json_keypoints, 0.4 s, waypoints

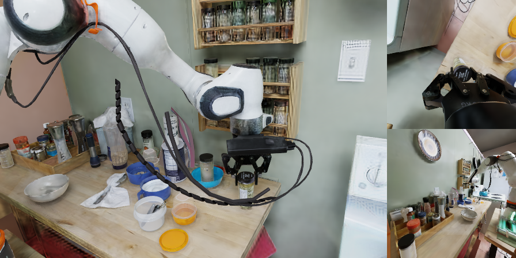R 561 -348 95, 6 3 -100, -50 87 -1, 50. Camera -81 -607 528, 77 53 -35, 54 -84 -7
{"arm": {"points": [553.6, -350.8, 214.5, 578.5, -377.9, 95.1, 543.4, -317.2, 94.5]}}

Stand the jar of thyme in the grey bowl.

{"arm": {"points": [532.0, -304.6, 296.1, 545.4, -314.8, 176.3, 530.1, -288.3, 176.3]}}
